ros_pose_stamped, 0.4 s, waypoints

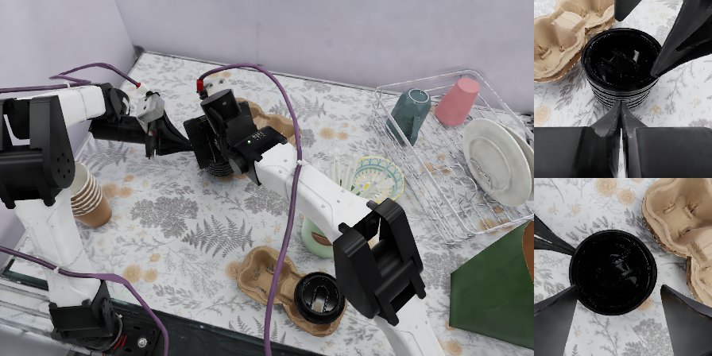R 410 191 107, 59 52 -61, 65 -76 -2, 83. L 405 268 86, 26 -94 -23, -96 -27 0, 0. Camera -31 -23 750, 51 13 -85, 24 -97 0
right_pose: {position: {x: 0.4097, y: 0.1908, z: 0.1072}, orientation: {x: -0.844, y: -0.305, z: -0.410, w: 0.161}}
right_gripper: {position: 0.0828}
left_pose: {position: {x: 0.4049, y: 0.2677, z: 0.0858}, orientation: {x: 0.625, y: -0.473, z: 0.495, w: 0.376}}
left_gripper: {position: 0.0000}

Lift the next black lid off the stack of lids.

right_pose: {position: {x: 0.4094, y: 0.1898, z: 0.0950}, orientation: {x: -0.847, y: -0.308, z: -0.405, w: 0.154}}
right_gripper: {position: 0.0824}
left_pose: {position: {x: 0.4053, y: 0.2637, z: 0.0909}, orientation: {x: 0.616, y: -0.475, z: 0.504, w: 0.374}}
